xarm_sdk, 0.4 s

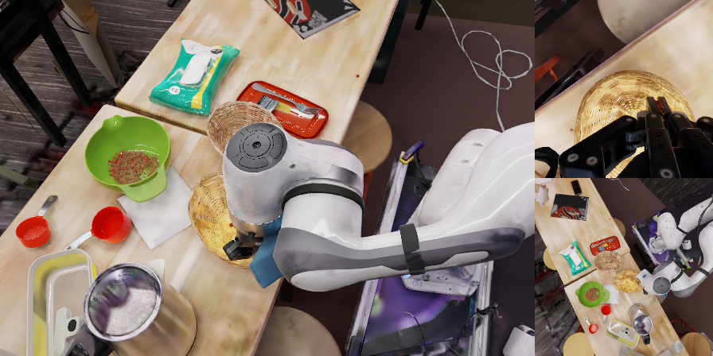R 328 213 108, 2 -2 -100, 61 79 0, 5. Camera 215 482 848, 17 -49 -86, -95 -33 -1
arm.set_servo_cartesian([328.3, 212.7, 108.1, -179.8, 1.2, 142.6])
arm.set_gripper_position(50)

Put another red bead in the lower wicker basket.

arm.set_servo_cartesian([364.3, 173.0, 88.1, -179.9, 0.3, 144.3])
arm.set_gripper_position(3)
